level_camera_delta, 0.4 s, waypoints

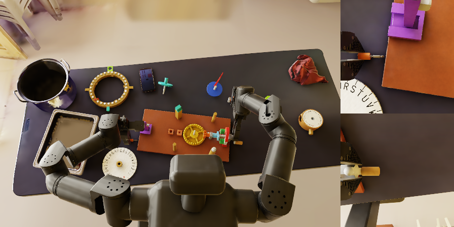R 315 1300 407, -8 73 -68, -11 -68 -73, 24. L -255 1336 408, 0 100 0, 0 0 -100, 12. Camera 1351, -2 92 39, 100 2 0

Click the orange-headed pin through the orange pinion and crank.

R500500500500500500476 L500476500500500500488
